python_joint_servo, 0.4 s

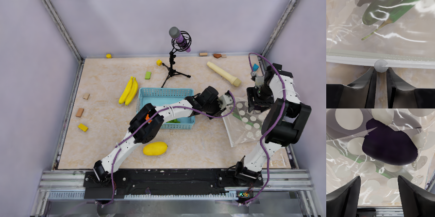R joints -19 104 82 -60 -2 -20, 315 -419 89, 12 0 -99, 1 -100 0, 56. L joints -56 144 115 -10 18 14, 326 -251 26, 15 -78 -60, -98 -20 1, 15. Camera -159 13 964, 48 3 -87, 0 -100 -3
right.servo_j([-0.335, 1.810, 1.429, -1.052, -0.034, -0.343])
right.gripper.move(0.056)
left.servo_j([-0.979, 2.518, 2.016, -0.175, 0.315, 0.238])
left.gripper.move(0.015)

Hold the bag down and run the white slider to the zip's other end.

right.servo_j([-0.344, 1.877, 1.395, -1.017, -0.019, -0.353])
left.servo_j([-0.909, 2.596, 2.157, -0.200, 0.341, 0.242])
left.gripper.move(0.014)
